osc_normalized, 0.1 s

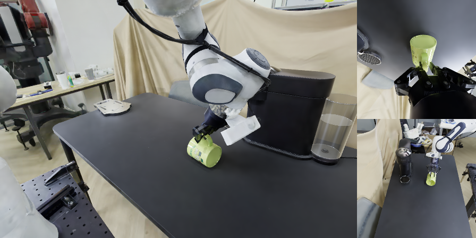R 543 -50 101, 6 53 -85, -99 13 1, 28. Camera 89 -421 472, 61 65 -45, 71 -71 -6

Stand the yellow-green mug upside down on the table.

[0.000, 0.000, -0.011, 0.000, 0.000, 0.000, 0.40]
